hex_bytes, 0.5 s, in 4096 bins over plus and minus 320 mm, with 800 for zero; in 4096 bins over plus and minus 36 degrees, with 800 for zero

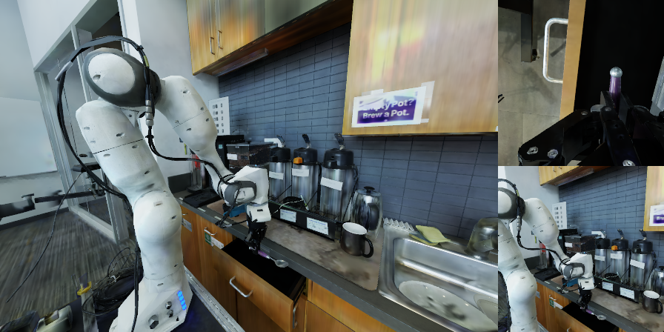R 19 449 554, -1 100 0, 59 0 81, 12. Camera 625, 0 19 98, 100 2 0

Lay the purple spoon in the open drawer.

8007FE98F8037F679CFEE
